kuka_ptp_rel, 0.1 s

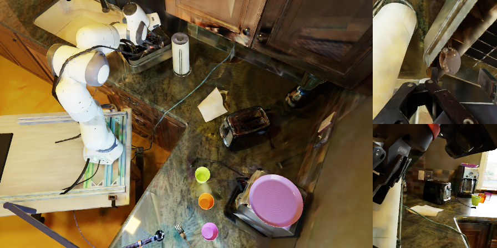R joints 14 1 49 -126 -12 153 16, 292 570 240, 26 36 -89, -84 55 -2, 58. Camera 375 -519 1281, 5 45 -89, 100 -7 2

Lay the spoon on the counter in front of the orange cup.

PTP_REL {A1 0.57, A2 2.06, A3 -0.52, A4 0.89, A5 -3.01, A6 0.20, A7 1.98}
